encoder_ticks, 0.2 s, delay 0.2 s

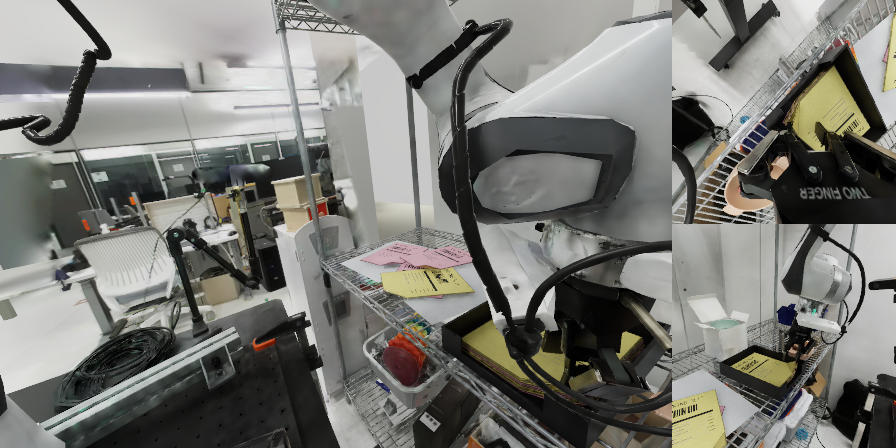R joints -6 40 -8 -110 40 151 -6, 623 -128 60, 17 20 -96, 63 73 26, 45. Camera 308 -266 342, 32 92 -23, 92 -36 -16
1978,2504,1960,795,2502,3763,1976,45

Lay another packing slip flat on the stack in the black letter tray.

2014,2431,1929,765,2465,3728,2031,45
